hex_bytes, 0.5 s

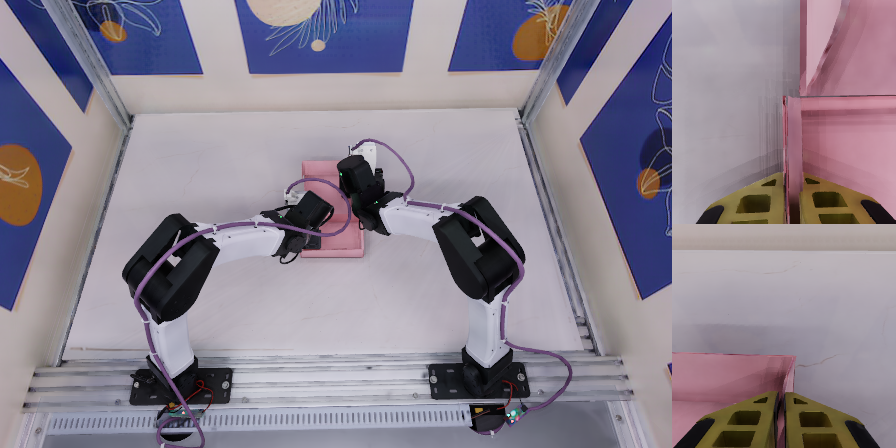R 53 851 654, -2 49 87, 100 0 3, 5. L -88 928 526, 1 84 54, 100 -2 0, 6. Camera 955, 0 86 51, 100 0 0

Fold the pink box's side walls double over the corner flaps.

8107FD80681480A7F7FFF800800800800800800FFF
